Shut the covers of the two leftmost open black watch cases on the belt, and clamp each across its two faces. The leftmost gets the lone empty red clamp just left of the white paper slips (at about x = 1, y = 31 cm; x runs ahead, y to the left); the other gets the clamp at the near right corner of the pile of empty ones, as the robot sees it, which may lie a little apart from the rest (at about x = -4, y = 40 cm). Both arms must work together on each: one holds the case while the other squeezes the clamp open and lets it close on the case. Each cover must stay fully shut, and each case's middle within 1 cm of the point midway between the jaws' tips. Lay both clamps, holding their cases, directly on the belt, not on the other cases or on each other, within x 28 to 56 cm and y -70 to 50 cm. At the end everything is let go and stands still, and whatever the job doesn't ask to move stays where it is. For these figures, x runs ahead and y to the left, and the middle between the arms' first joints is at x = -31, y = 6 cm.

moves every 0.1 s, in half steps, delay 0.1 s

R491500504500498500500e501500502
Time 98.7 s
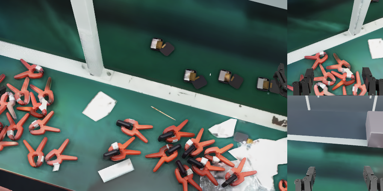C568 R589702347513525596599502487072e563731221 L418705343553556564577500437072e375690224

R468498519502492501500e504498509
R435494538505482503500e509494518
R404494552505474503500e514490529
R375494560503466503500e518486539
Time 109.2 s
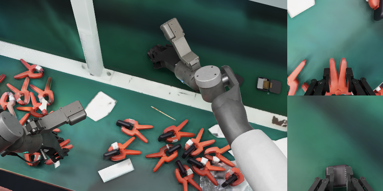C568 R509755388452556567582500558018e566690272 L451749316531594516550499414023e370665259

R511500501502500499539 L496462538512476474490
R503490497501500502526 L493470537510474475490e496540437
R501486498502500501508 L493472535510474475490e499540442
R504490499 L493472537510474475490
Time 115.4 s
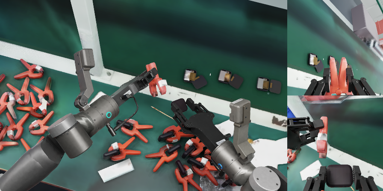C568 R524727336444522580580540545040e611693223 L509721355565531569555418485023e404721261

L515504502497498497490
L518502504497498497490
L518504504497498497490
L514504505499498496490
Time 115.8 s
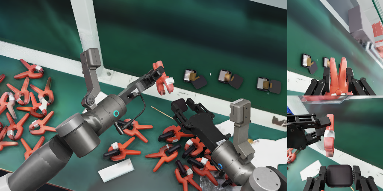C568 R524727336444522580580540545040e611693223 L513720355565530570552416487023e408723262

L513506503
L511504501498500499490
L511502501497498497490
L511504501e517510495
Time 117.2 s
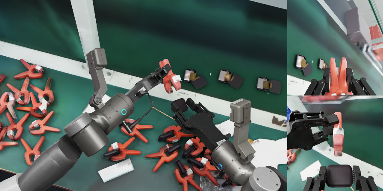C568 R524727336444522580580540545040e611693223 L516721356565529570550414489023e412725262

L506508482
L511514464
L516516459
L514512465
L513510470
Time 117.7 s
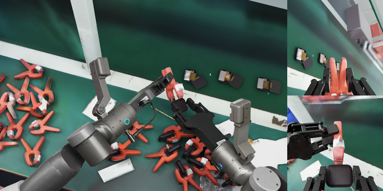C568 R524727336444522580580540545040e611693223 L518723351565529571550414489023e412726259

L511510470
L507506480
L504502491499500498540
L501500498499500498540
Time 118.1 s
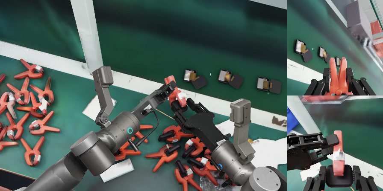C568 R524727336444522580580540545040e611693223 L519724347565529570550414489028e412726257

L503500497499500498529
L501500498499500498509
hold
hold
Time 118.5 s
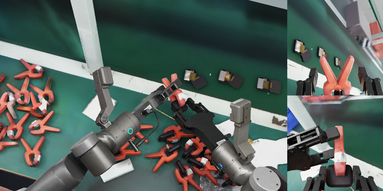C568 R524727336444521580580540545040e611693223 L520724347565528570550414489061e412727256

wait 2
L504504493
L507506488500498500500
L509504487
L506502492
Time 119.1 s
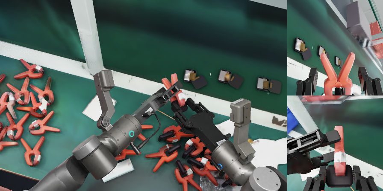C568 R524727336444521580580540545040e611693223 L520725346565528571549414489061e413727255

L504502493502498499500
L504504491
L507506488
L506502492502498499500
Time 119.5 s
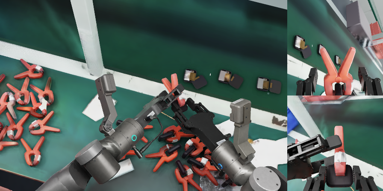C568 R524727336444521580580540545040e611693223 L521726344564528572549414489061e413727254

L506500492
L506502492500500500460
L501500498500500500460
L500500500500500500472
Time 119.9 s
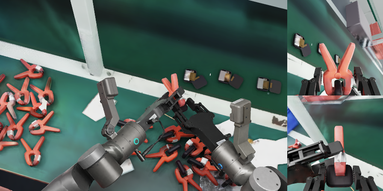C568 R524727336444521580580540545040e611693223 L522726343563527573550414489045e414728253

L502498499500500500479
L502498499500500500479
L502498499500500500479
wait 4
R500500500500500500515
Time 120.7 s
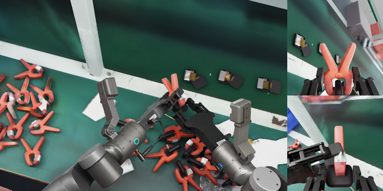C568 R524727336444521580580540545040e612693223 L522726343563527573550414489042e414728253

R500500500500500500515
R500500500500500500512
hold
hold
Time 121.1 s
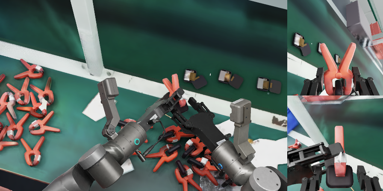C568 R524727336444521580580540545054e612693222 L522726343563527572550414489042e414728254

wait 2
R515494478 L490494525499500502490
R532488456 L480488551499502504490
R541498467498502492500 L479496561496504518490
R542508487496504485500 L487508555491508529490
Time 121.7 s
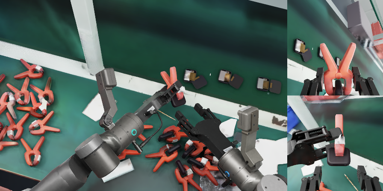C568 R529726331444523580580540545054e614690218 L521726348564531571553416490042e414727258

R536516511496506478500 L496508547492510531490
R529520525496506478500 L497508544492508531490
R523520531495504481500 L498512540490510532490
R525522531494504479500 L500512539489510530490
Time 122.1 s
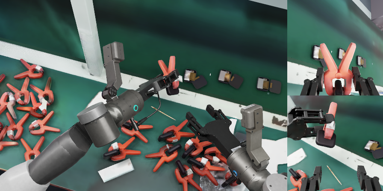C568 R535730332451534581587529540054e615687217 L519729357559551563570429491042e418723272

R525522533496504478500 L497512542492510531490e538474560
R525522533496504478500 L498514540490510532490
R525524533494506479500 L495516543489510530490
R525522531494506479500 L491516544489510530490
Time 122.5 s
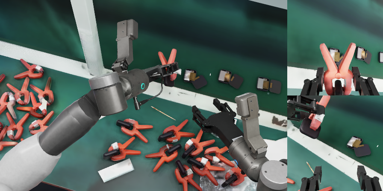C568 R540736339460544580592516537054e614688223 L519733364550569553584447490042e426717284

R521524532497504480500 L485518547490510532490
R519524532497504482500 L484518550490510532490
R516528531496504485500 L477520554490510532490
R512526530497502488500 L475520554488510532490e529428556
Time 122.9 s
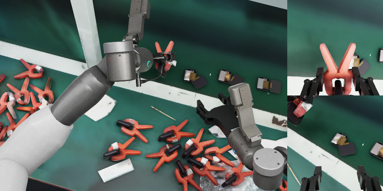C568 R544741345469552580594505533054e612689229 L516737373536582543593466486042e434707296

R507524527498502492500 L467522556488508532490e531420554
R502522524 L458522563492508533490
R500514515 L475514540495506520490
R499512511 L478518535492504519490
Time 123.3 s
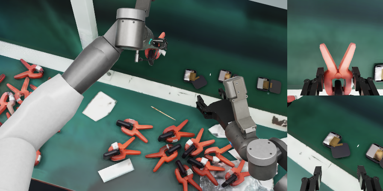C568 R545746349473554579595501532054e609690233 L509742384520592535597486481042e441694305

R497514513 L474528542492506523490e550432524
R497512511 L475524538492504519490e545434521
R498510509 L477522529497502513490
R496510507 L486530518498502509490
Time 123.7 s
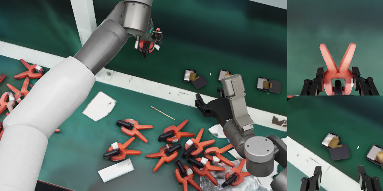C568 R545748351473554579595501532054e608691235 L506747391510595529597496477042e450683309

R498510507 L490532511498500507490
R499506504 L493516506
R499504504 L494514502
R499502502 L498516501
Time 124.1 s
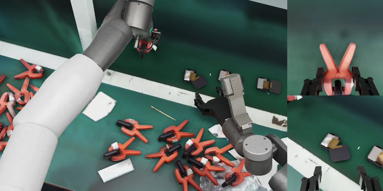C568 R545750353473554579595501532054e607692236 L504751393507596529597500476042e455680308

R499502502 L498520501
L498520499
R499502502 L496516499
L498516501e504490501
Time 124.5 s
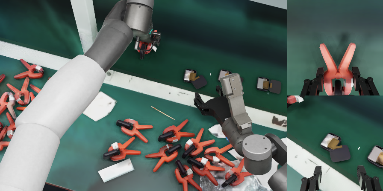C568 R545750353473554579595501532054e607692236 L504754393507595529597500476042e456680308

R499502502 L498518501e506490500
L489510507
L494506502
hold
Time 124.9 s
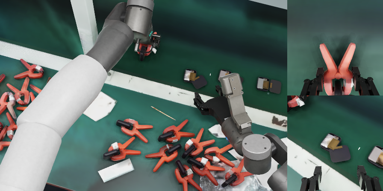C568 R544750353473554579595501532054e607692237 L504756393507596528597500476042e458679308

hold
L498504501
L498504501
hold
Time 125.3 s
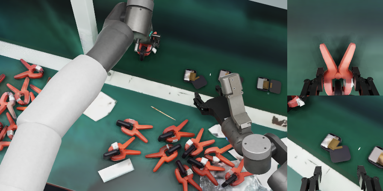C568 R544750353473554579595501532054e607692237 L504757393507596528597500477042e458679308

hold
hold
R492512519504500499512 L500502500500500500519
R483522539509500502512 L500500500500500500519
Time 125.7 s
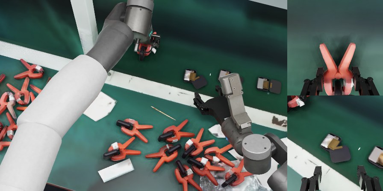C568 R544751354473554580595500532056e606693237 L504757393507596528597500477043e457679308

R481530544507500502507 L497474490500500500514
R486530543507500502500 L495446483
R491526529 L499436471
R498528517 L500440461503504497500
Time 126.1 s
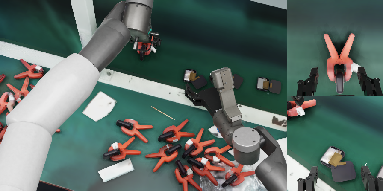C568 R540755363471548583594500533065e600697243 L503750391506596528597501478059e451680309

R500516508 L502468475
R501508502 L501484463503504497500e445498502
R502506499 L494486439504502499500e425500499
R500506500 L487482433509506502500
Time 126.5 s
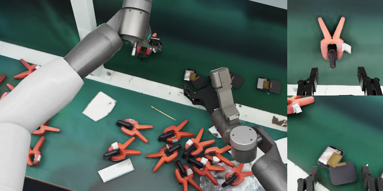C568 R540759364471548583595500533065e598698244 L503743383508595530597499476059e439682309

L497490457504506499500
R500500500500500500467 L494496454504504499500
R500500500500500500467 L489490441506502498500e444494492
R500500500500500500478 L489490426506504498500e438488491
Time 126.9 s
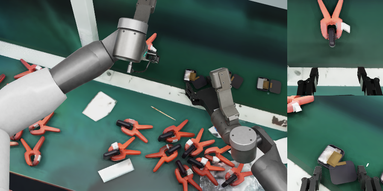C568 R540759364471548583595500533047e598699245 L501741372509594534597500474059e428684308

R500500500500500500493 L489492459
R500500500500500500493 L482496461502502499513
R500500500500500500493 L468496448502498499513
L463498437500500500508e442480484
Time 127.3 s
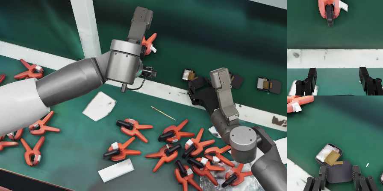C568 R540759364471548583595500533039e598699245 L498739362510592537596500474067e418682306

R500498500497504497490 L458500443500500500500e440472485
R500496500492506494504 L446500452501498502500
R500494500492506494500 L452502457
R498492501490510492500 L448506460496496501500
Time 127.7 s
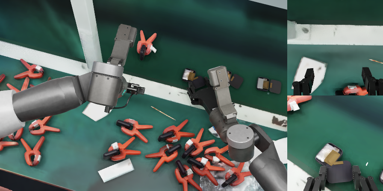C568 R540759364475552582595499530039e598698246 L489739351510592537597500475072e406679302

R498490499487516489490 L440508460494494500500e445476471
R496490501489512490490 L449506470e452470475
R492490502487512491504 L447504472499496502500
R496490501482516488500 L441506466496496501500
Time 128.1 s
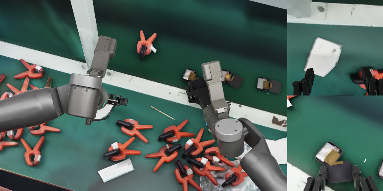C568 R540759363487561578598494521039e595698249 L478741344508594534598499478072e396675296

R494490502487512491500 L454506473
R495490503488514493500 L453508471496496501500
R501494502482518488500 L445508465494496502500
R495490505488512493500 L458506474
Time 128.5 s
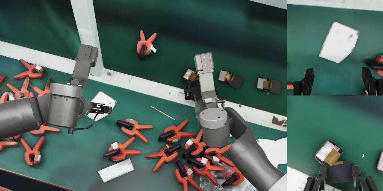C568 R540758363501571571599488511039e590698254 L467742338507594533598499481072e388673290

R495490505486512493500 L460506473496496501500
R503494503479520489500 L448508466496496501500
R496490507479520491500 L441512464494496502500
R496494507477520492500 L443510465494496502500
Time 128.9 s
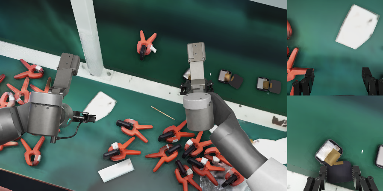C568 R539757363513579560598482501039e581697261 L457743332505595530599499484072e381670281

R499496504481518492500 L446510469496496501500
R499494504486514495500 L449510470496496501500
R503498503493506498500 L453512469
R503496503 L456512472496496501500
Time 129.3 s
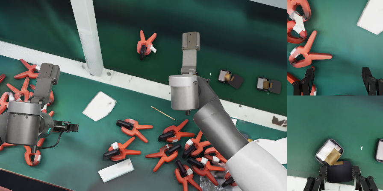C568 R538757363523585547597478493039e571696267 L447745327504596528599499487072e375666272

R502498501500500500514e508484506 L460512473
R502498501500500500514e510480508 L465512476
R508498492506498507510 L467514478
R510504477512496515500 L470516479498498501500
